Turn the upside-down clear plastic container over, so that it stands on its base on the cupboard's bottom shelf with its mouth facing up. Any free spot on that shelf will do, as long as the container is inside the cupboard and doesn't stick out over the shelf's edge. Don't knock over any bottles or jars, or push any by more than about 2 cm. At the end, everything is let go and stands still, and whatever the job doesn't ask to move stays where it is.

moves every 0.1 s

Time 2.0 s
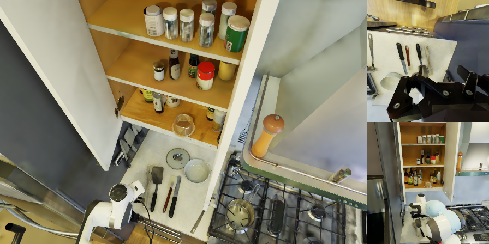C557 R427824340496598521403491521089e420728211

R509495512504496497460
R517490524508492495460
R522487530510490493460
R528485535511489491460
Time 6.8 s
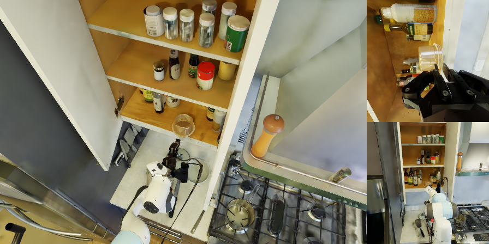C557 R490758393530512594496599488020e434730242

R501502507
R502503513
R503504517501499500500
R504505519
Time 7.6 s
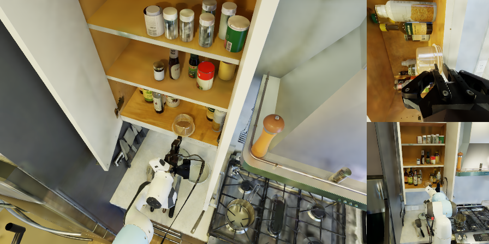C557 R492760398530512595496599489020e437732247

R500499512
R500500511
R500500510
R500500508
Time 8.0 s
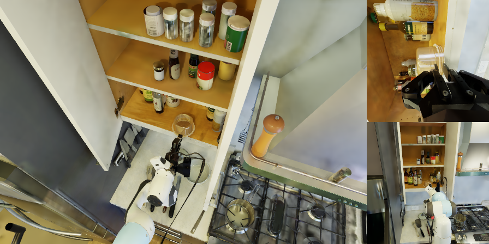C557 R493760400530511595496599489020e438733248

R499500506
R498500505
R498501504
R498501504
R498501504
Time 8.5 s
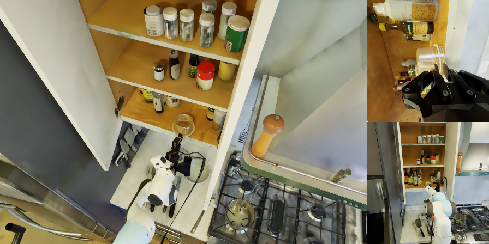C557 R493760401530511595496599490020e438733249

R498501503
R499501502
hold
hold
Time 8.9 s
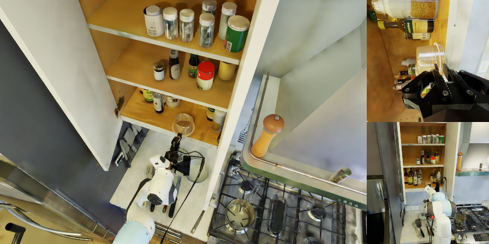C557 R492760402529511595496599490020e438733250

R502500499
hold
hold
hold
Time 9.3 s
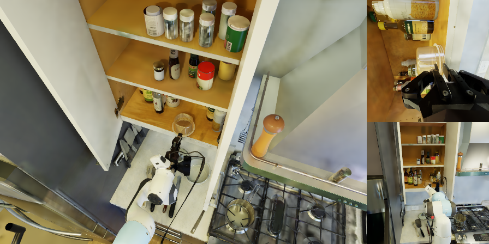C557 R493760402530511595496599489020e438733250

hold
hold
R500500500501500500481
R500500501501500500481
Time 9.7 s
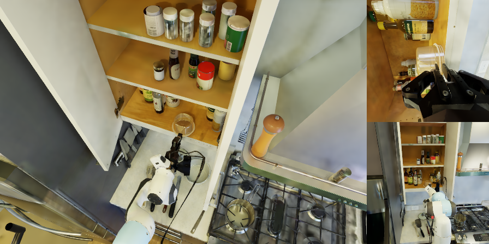C557 R493760402530511595496599489012e438733250

R500500501501500500484
R500500501501500500494
R501494502
R501488502
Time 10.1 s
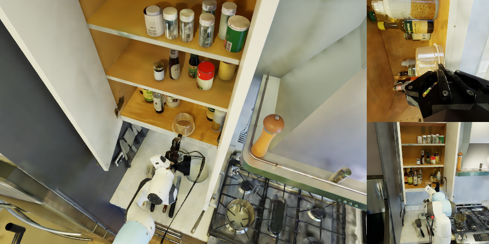C557 R493759402530511595496599490002e438733250

R501475503504501506500
R502464504507501512498
R502456506510501518498
R502452507511501521498
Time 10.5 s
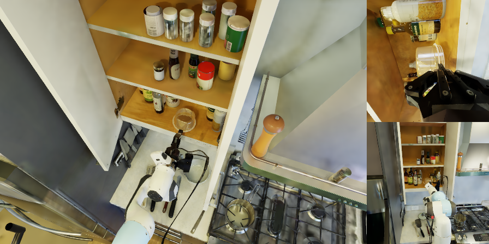C557 R493752404530508595489599495002e438733250

R502459506512501522498
R502467506512501522498
R501481504508501516498
R502491503505500511498
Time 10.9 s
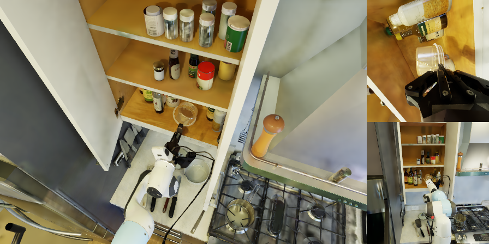C557 R493740405531503595470595507002e438733250

R502498502503500507498
R502500501502500505498
R502501501501500504498
R502500501501500503498
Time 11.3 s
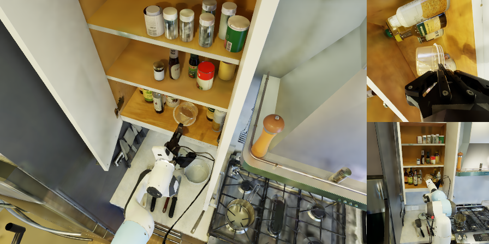C557 R494740405531503595466594508002e439733250

R502499501
hold
hold
hold
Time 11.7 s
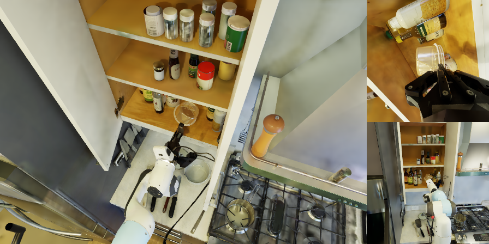C557 R494740406531503595465593509002e439734250

hold
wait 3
R499501500507500521499
R499500500514501543499
R500500499519501560499
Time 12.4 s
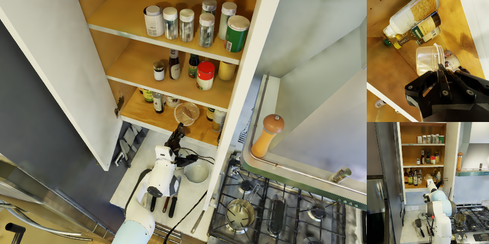C557 R494740406530503595443581516002e439734250

R501500499522502568499
R502501499523502572499
R501501499523502574499
R501501499523502574499
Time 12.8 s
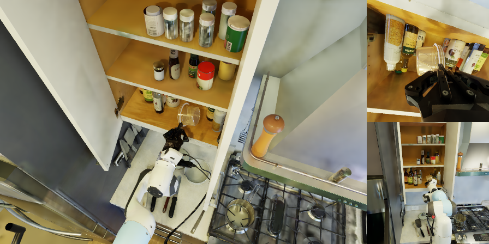C557 R494739406530503595406518529002e440734250

R501501499524502575499
R501501499524503575499
R501501499523503575499
R500502499523502574499
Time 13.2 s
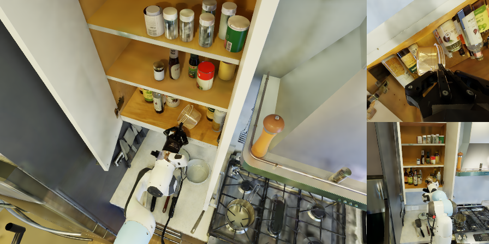C557 R493739406530502595423442525002e441734250

R501502498523502575499
R503503501518502560498
R504504504514502546499
R504508509510502535499
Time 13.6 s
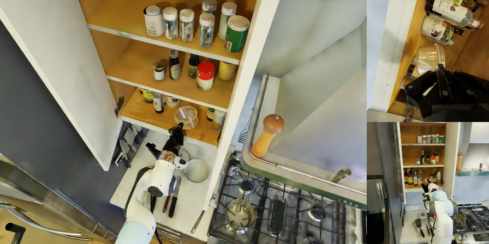C557 R494739407530502595469406512002e442734250

R504511513508501529499
R504514513507501525499
R505515511506501520499
R505514508505501517499
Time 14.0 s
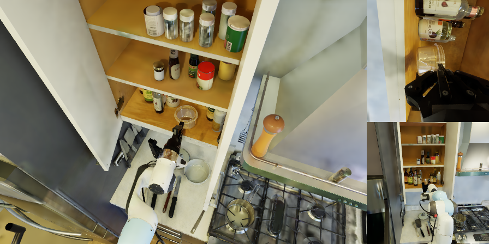C557 R495743410529504596491401507002e444735252

R503509505504501511499
R502507502503501507499
R501507500502501504499
R500508500502501502499
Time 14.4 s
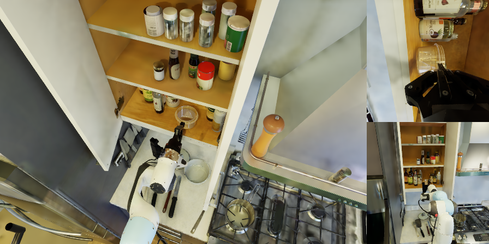C557 R495746411529505596500400505002e446737254

R500509499
R500509499
R499508499
R499508499
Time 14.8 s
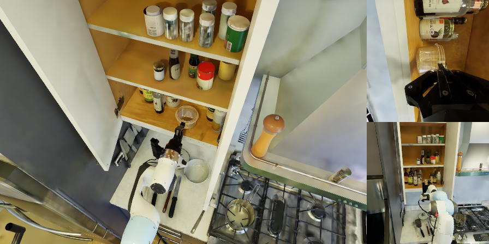C557 R496746411529504596500400504002e447737254

R498508499
R498507499
R498507499
R498507499
R498507499
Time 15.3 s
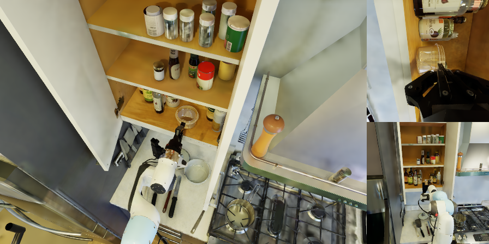C557 R496747412530503595502400503002e447737254

R498507498
R498506498
R499504498
R500503498
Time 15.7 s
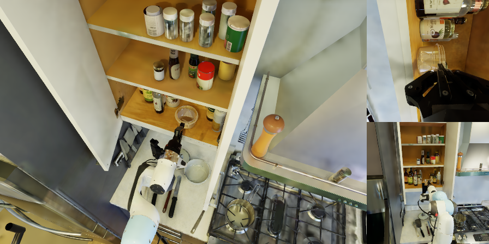C557 R495748411530503595501400503002e447737255

R501502498
R501501498
hold
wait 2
R500500498500500500517
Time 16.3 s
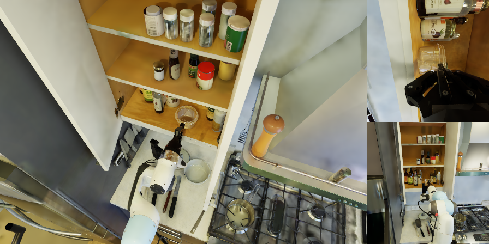C557 R495748411530503595501400503003e447737255

R500500498500500500517
R499499495499500500515
R497495493499500500505
R494491484498500501500
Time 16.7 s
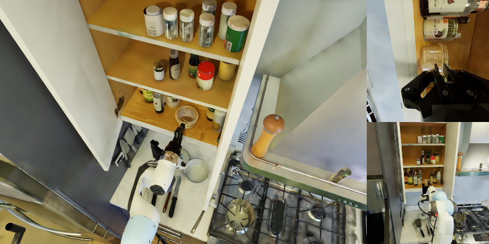C557 R495750410530504595501400504019e446737254

R492491477497500501500
R492492477496499502500
R490486471495499503500
R488479466495500503500
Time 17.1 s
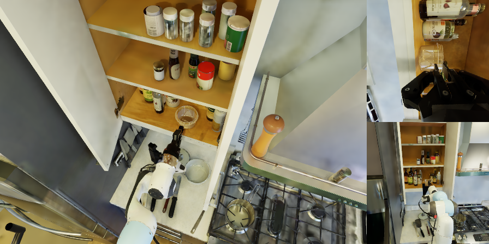C557 R494748406529506595500400506019e443734249

R491482472496501503500
R494488480497502503500
R494495490498501502500
R494498498
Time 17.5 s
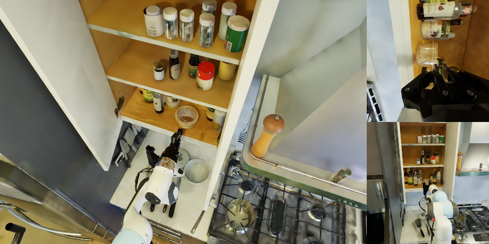C557 R492744398530509595501400510019e436731243

R496498501
R498497501
R499495501
R499494501
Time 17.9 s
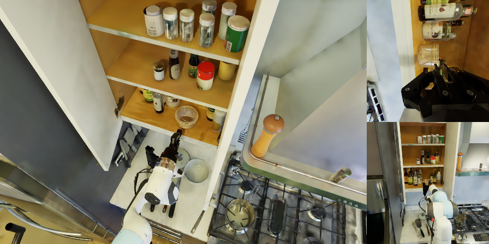C557 R492745398529510595502401510019e436731243

R499494501
R499495502
R500496502
R501498502
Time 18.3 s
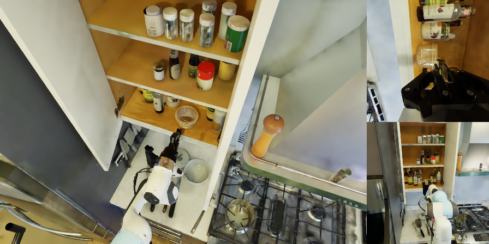C557 R491743398530510595502401510019e435731242

R501499502
hold
hold
hold
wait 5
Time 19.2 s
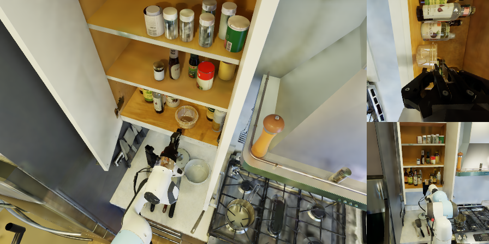C557 R491743398530510595503401510019e435731243

hold
hold
hold
hold
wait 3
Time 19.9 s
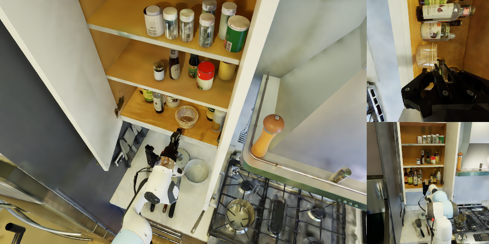C557 R491743399529510595503401510019e436731243

hold
hold
hold
hold
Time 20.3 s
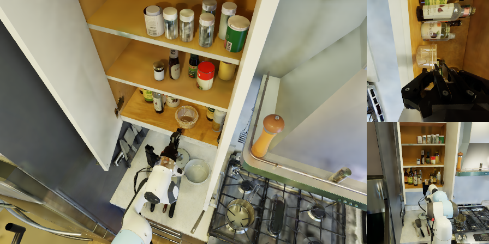C557 R491743399529510595502401510019e436731243

hold
hold
hold
hold
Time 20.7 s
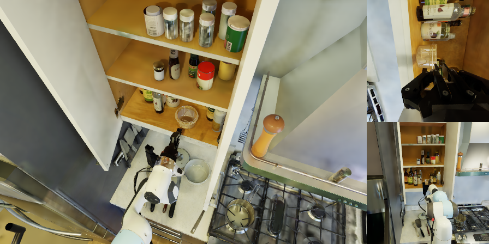C557 R491743399529510595502401510019e436731243

done
